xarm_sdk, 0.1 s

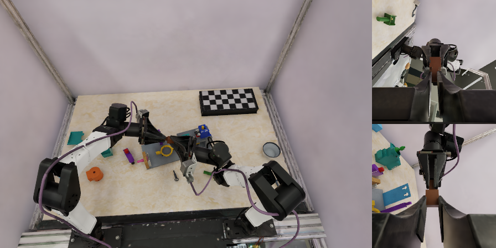R 293 -15 247, 26 95 15, 32 -23 92, 22. L 310 25 251, -1 -97 -24, 31 -23 92, 12. Camera -131 -43 983, 56 -3 -83, -6 -100 0
right.set_servo_cartesian([292.5, -15.1, 247.0, 80.7, -21.1, 168.4])
right.set_gripper_position(204)
left.set_servo_cartesian([309.6, 24.7, 251.1, 104.5, 17.8, 4.2])
left.set_gripper_position(112)

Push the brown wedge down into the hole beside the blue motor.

right.set_gripper_position(0)
left.set_servo_cartesian([309.6, 24.7, 251.1, 104.4, 17.9, 4.1])
left.set_gripper_position(0)
